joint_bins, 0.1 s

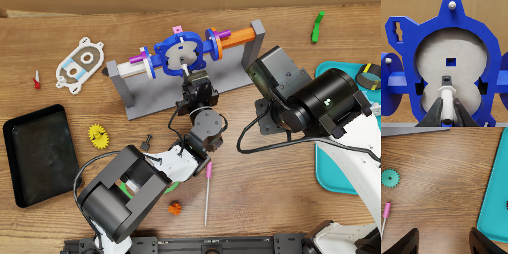R joints 33 87 103 -93 14 24, 265 -127 299, 34 -9 -94, 12 -98 14, 44. L joints -43 109 45 65 -61 3, 410 59 209, 96 29 1, 29 -96 -2, 10. Camera 30 42 908, 33 2 -94, -2 -100 -2

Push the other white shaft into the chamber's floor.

128 128 128 128 128 128 118 128 128 128 128 128 128 0
